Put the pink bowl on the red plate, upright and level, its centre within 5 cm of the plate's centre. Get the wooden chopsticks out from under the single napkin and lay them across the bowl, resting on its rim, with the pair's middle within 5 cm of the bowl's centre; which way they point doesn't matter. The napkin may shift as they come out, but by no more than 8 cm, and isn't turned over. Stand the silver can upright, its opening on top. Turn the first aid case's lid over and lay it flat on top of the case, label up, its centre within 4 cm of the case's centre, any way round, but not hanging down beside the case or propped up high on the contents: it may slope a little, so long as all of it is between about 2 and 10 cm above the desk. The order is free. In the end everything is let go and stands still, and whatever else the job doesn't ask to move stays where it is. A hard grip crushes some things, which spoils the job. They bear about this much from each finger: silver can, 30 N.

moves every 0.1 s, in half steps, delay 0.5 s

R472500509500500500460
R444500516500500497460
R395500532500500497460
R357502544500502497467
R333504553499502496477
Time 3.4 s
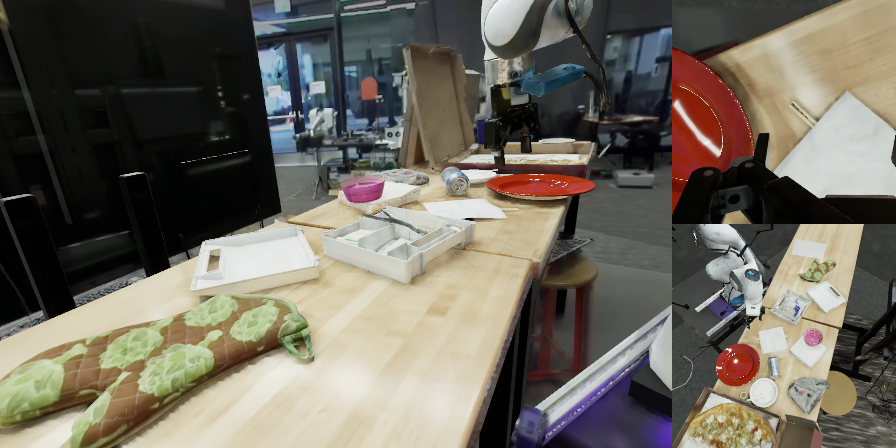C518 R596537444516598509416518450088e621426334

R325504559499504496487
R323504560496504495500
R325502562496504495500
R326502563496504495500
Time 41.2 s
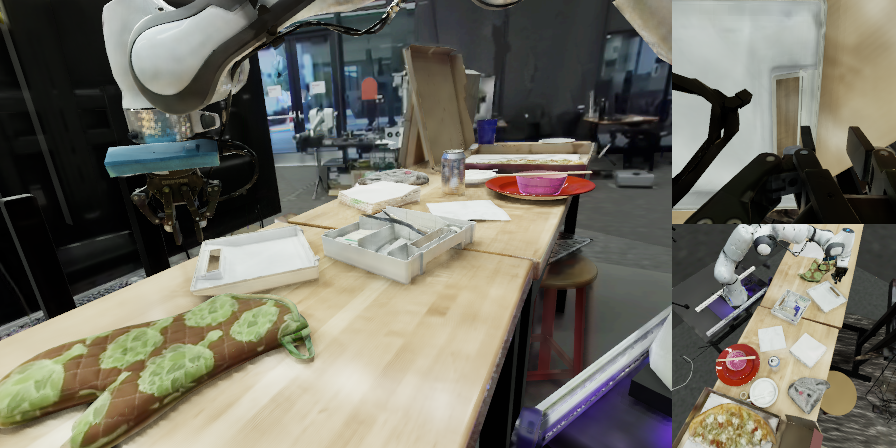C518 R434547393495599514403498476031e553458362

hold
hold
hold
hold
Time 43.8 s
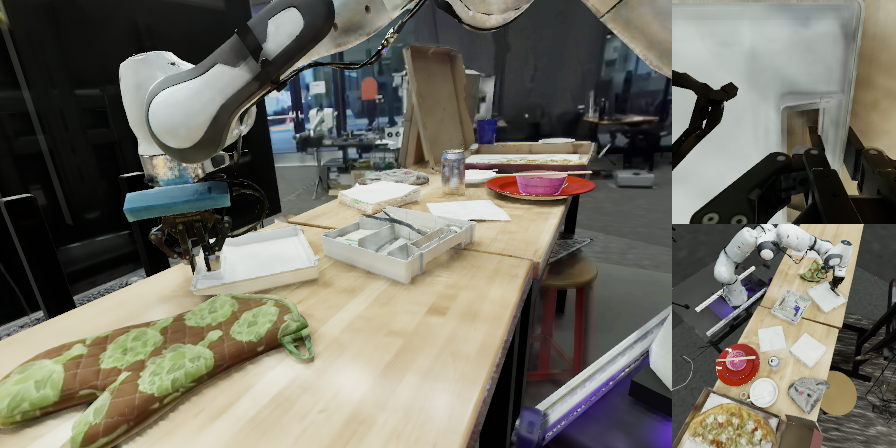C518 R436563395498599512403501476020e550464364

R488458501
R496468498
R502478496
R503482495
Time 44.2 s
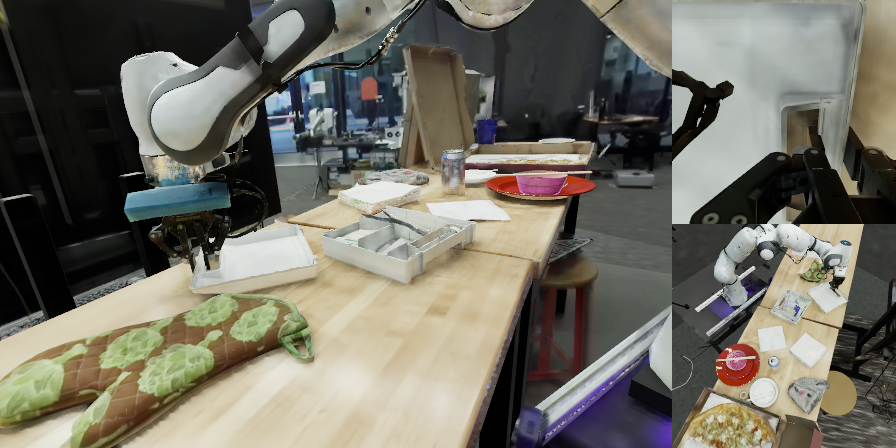C518 R435563396497599513403500477020e550464364

R505482496
R505482496
R502484496
R502490496
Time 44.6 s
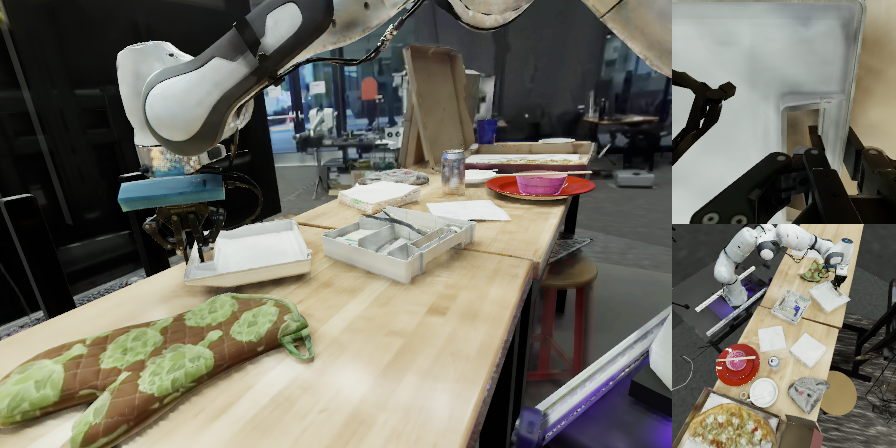C518 R433560397495599514403498477020e550464364

hold
hold
R500506500
R500506500
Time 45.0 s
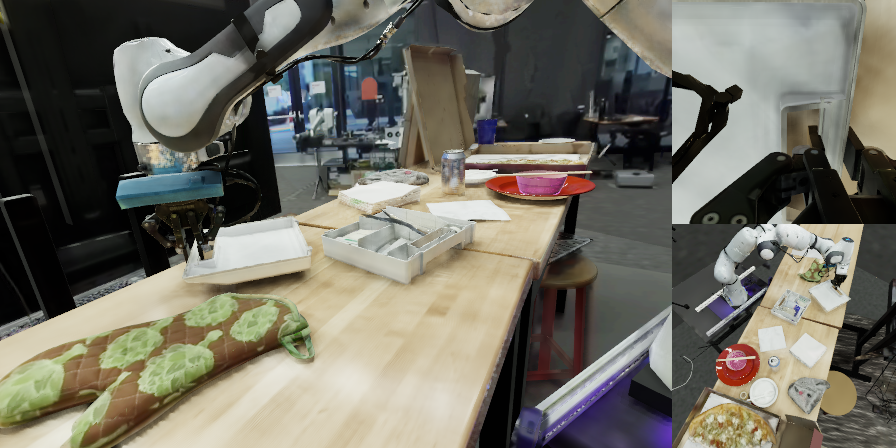C518 R433558397496599514403500477020e550464364

R499506498
R498504497
R498504497
R497502500
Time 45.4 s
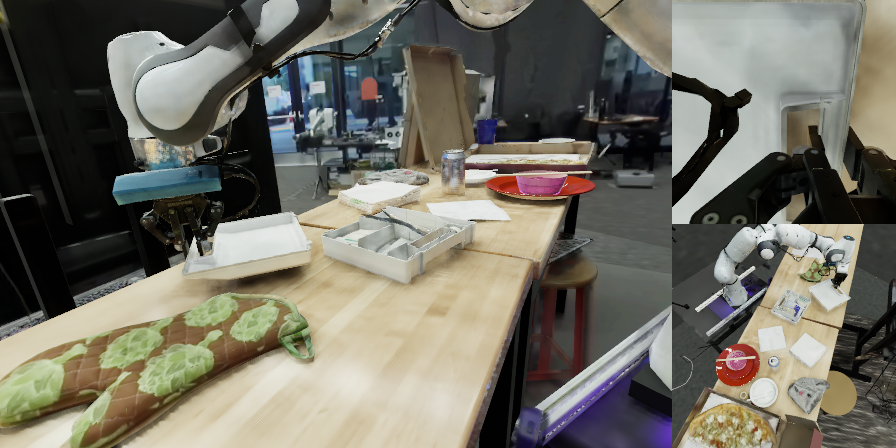C518 R433557396498599514403501477020e550464363

hold
hold
hold
R493490491500482503490
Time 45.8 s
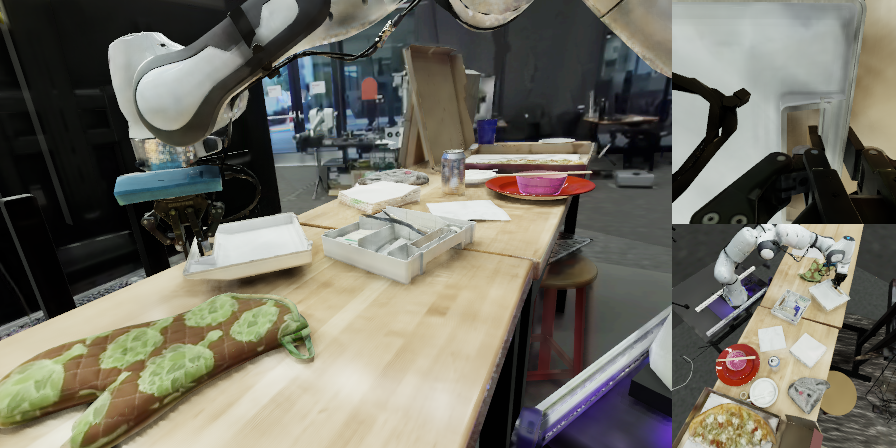C518 R433557396498599514403501476020e549464363

R489480483500464503490
R486470470500444503490
R487460461500432503490
R502458460500424503490
R516458462500420503490
R540468466502418503490
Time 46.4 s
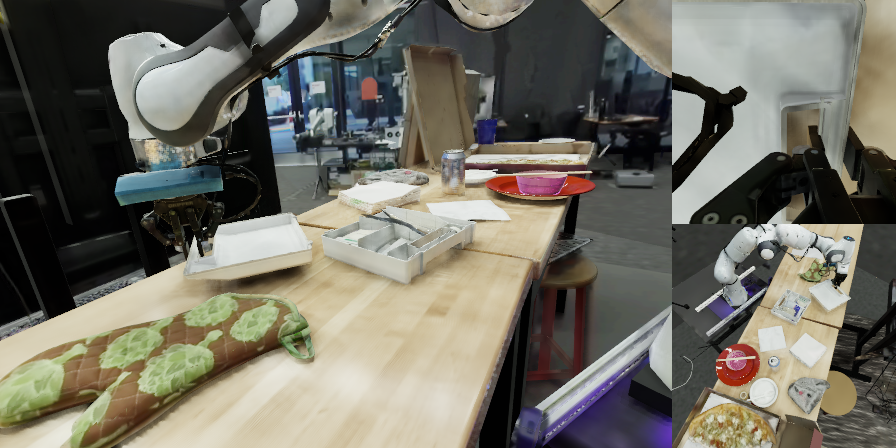C518 R433557396498599513404501472020e549464363

R556476468502418503490
R575484472502418503490
R586488473504418502490
R595494478505418503490
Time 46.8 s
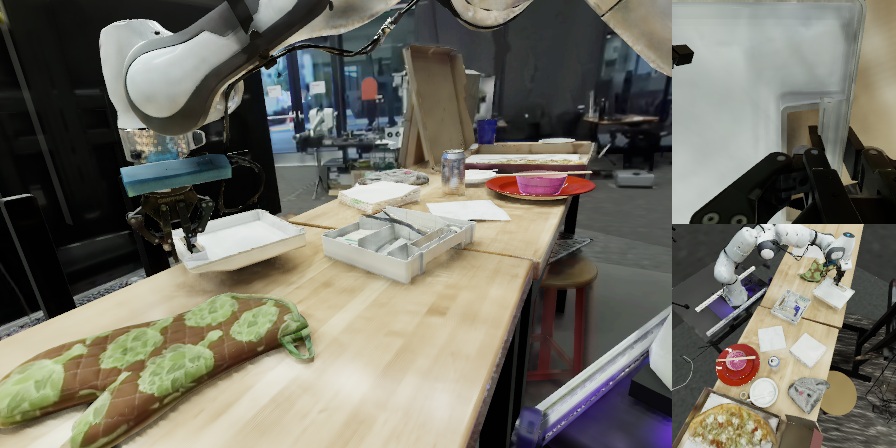C518 R430553390493599510419501442020e551462364

R599500480504416505490
R603506485504416505490
R605510491502418503490
R603516498504418505490
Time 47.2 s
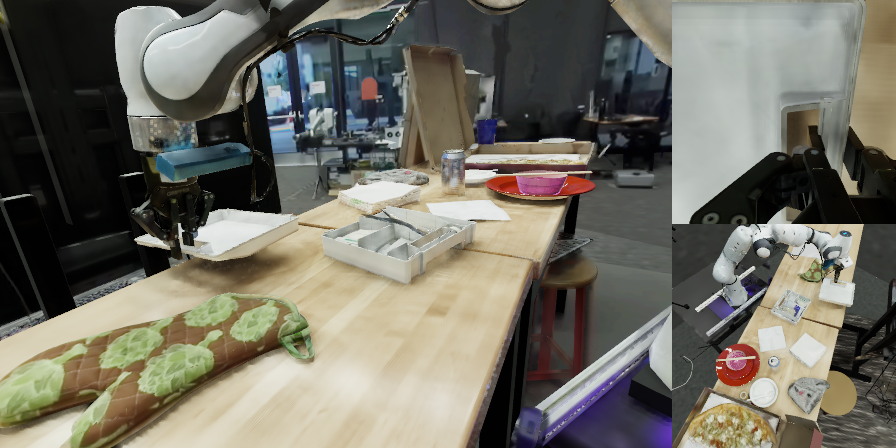C518 R434551386489599505449499414020e556456366

R599520503504418505490
R591522509502420506490
R584524513502424506490
R568522512503438508490
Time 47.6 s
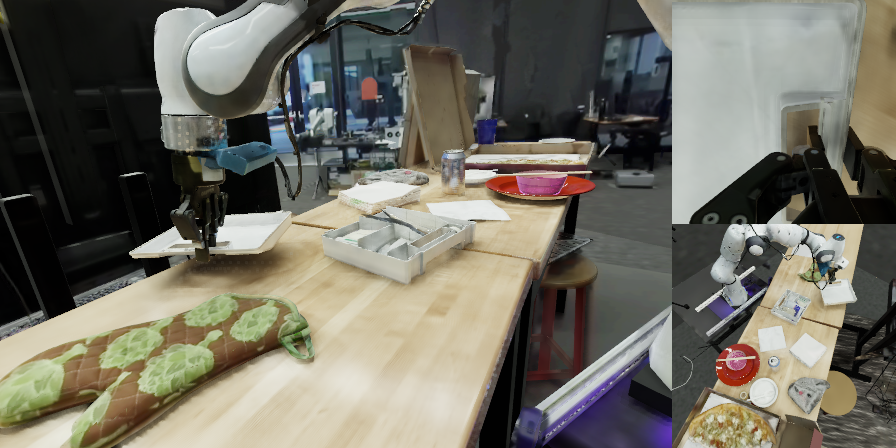C518 R444553384488599500489498401020e564449369

R555520508503450508490
R537520499505468506490
R521520491505482506490
R513512487505490506490
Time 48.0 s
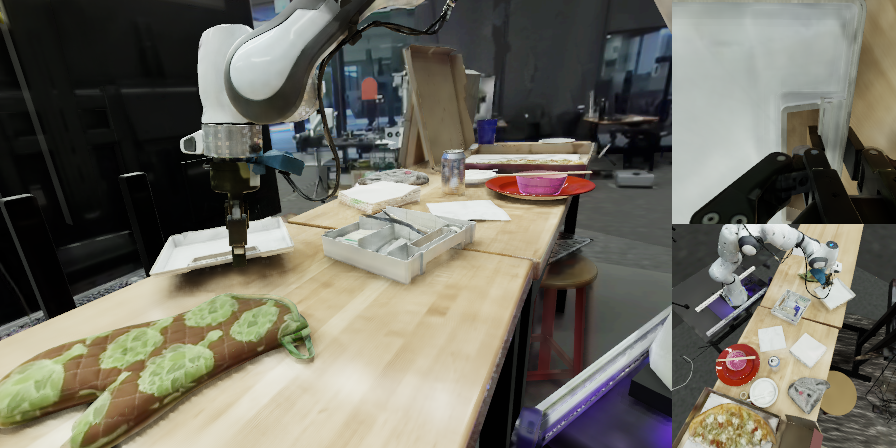C518 R456557386490599494530497405020e571446372

R510506487504494505490
R510502490504496505490
R508500491504496505490
R508500491504496505514
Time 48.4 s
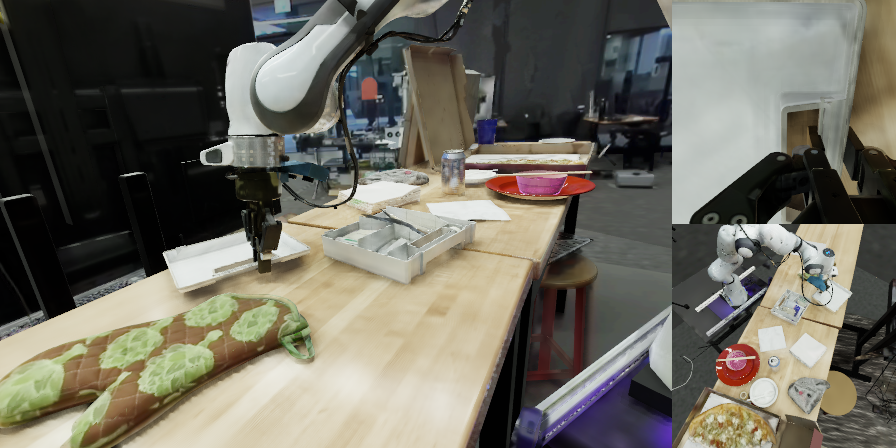C518 R463562389491599491552497414020e574445375

R508500491504496505511
R512468496505498503511
R517434502504500502505
R509410511528502513500
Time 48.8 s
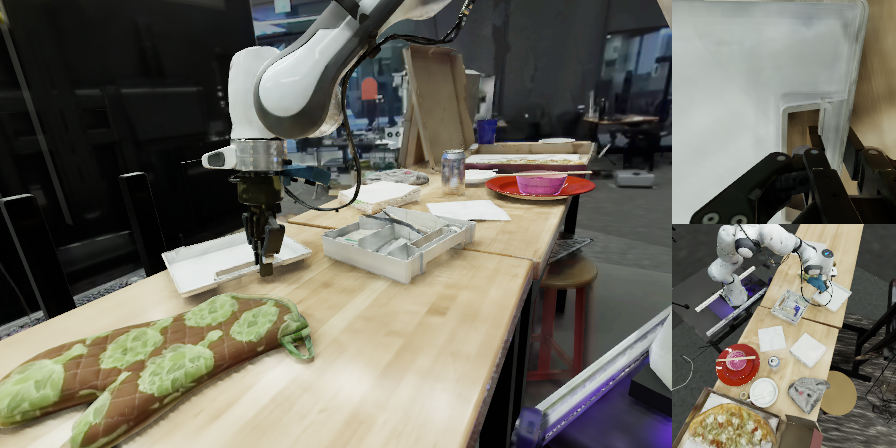C518 R464563389490599491553497416020e575445375

R504402512550504522500
R504420505564508526540
R505440493565510528540
R504456492559510527540
